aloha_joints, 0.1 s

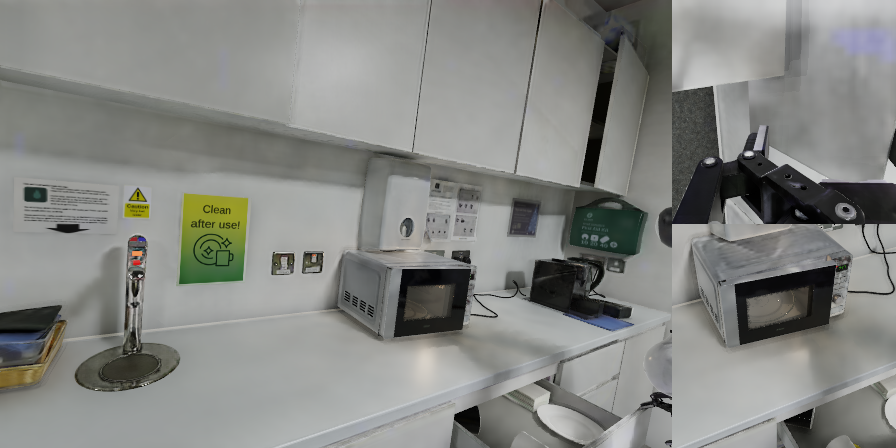R joints -43 16 -41 -154 86 124 -73, 158 -342 -97, 71 1 -70, 70 3 71, 88. Camera -116 964 474, 86 -51 -9, -50 -86 11
[-0.754, 0.282, -0.718, -2.696, 1.500, 2.159, -1.279, 1.00]

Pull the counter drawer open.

[-0.764, 0.323, -0.740, -2.691, 1.463, 2.211, -1.274, 1.00]
